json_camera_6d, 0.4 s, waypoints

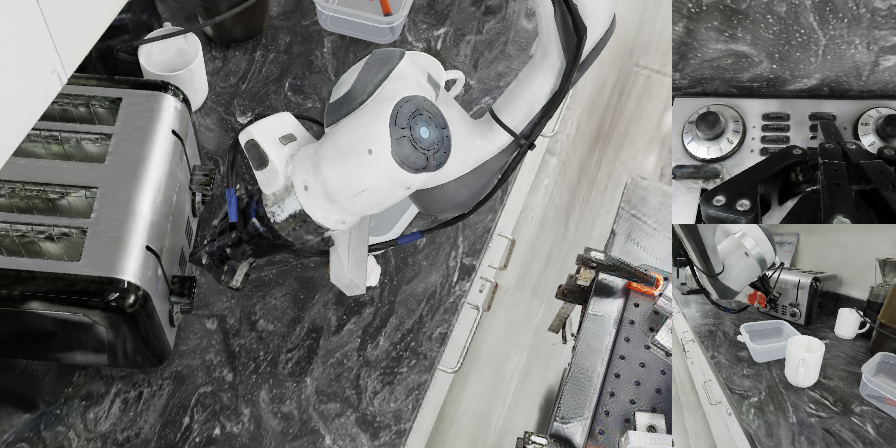R -148 37 1024, -64 33 69, -9 86 -50, 0. Camera 963, 0 -51 -86
{"arm": {"position": [-0.148, 0.037, 1.024], "rotation": [0.762, 0.382, 0.523, -0.089, 0.862, -0.500], "gripper": 0.000}}

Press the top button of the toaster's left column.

{"arm": {"position": [-0.149, 0.037, 1.022], "rotation": [0.761, 0.387, 0.521, -0.093, 0.859, -0.503], "gripper": 0.000}}
